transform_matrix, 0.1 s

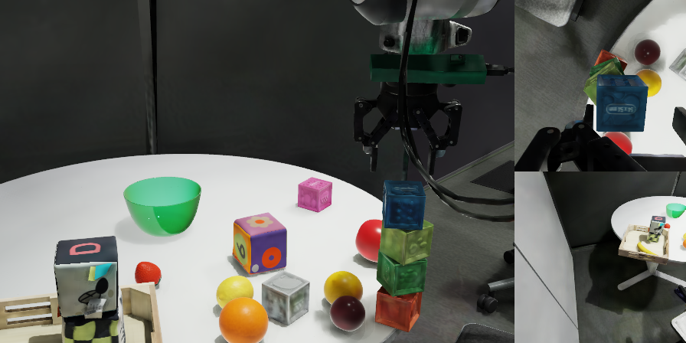R 311 -341 247, 0 1 -100, 92 39 0, 75. Camera 56 496 568, 47 -81 -36, -86 -51 0
matrix: -0.394 0.919 -0.004 0.311 0.919 0.394 0.008 -0.341 0.009 -0.001 -1.000 0.247; gripper: 0.075

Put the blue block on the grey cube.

matrix: -0.404 0.915 0.005 0.309 0.915 0.404 0.003 -0.353 0.001 0.006 -1.000 0.239; gripper: 0.076
